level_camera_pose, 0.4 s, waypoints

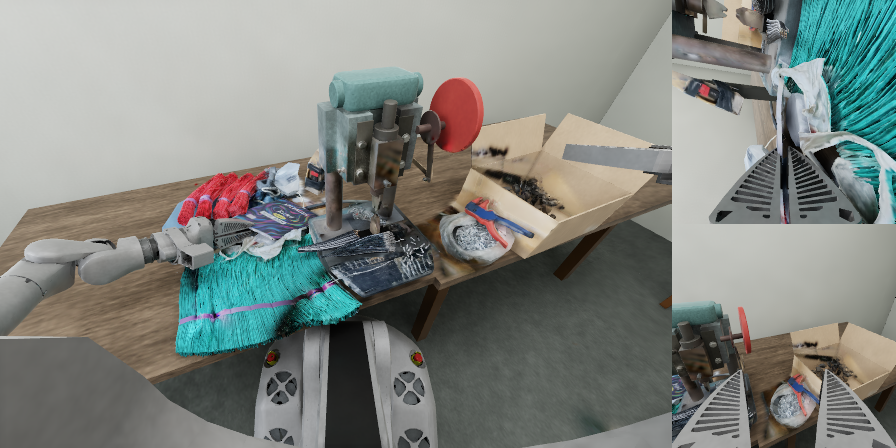R 366 168 328, 1 37 93, 100 1 -2, 100. L -247 524 575, 67 33 66, -17 94 -30, 7. Base. Camera 532, 0 67 75, 100 0 0
R591542332501537593600501498100 L438631394567533566483594470007 B500500500

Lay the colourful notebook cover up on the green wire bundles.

R597557341497544590600496505030 L430618382565526572488596476000 B500500499
